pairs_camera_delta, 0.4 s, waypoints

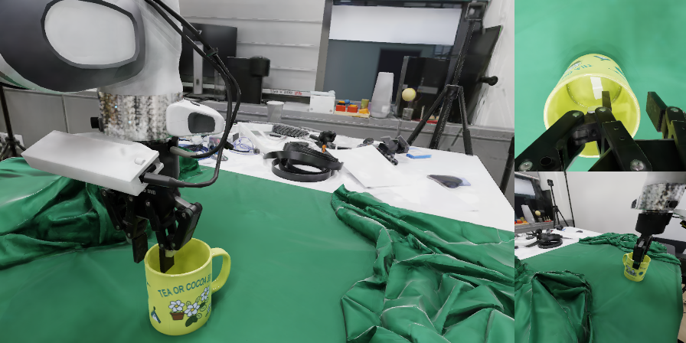R -137 114 424, -6 94 34, -92 -18 35, 39. Camera 347, 6 -94 -34

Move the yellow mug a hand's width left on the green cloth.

position x=-2 y=+3 z=+8 rotation rx=+0.1 ry=-0.3 rz=+0.2 grip=-39
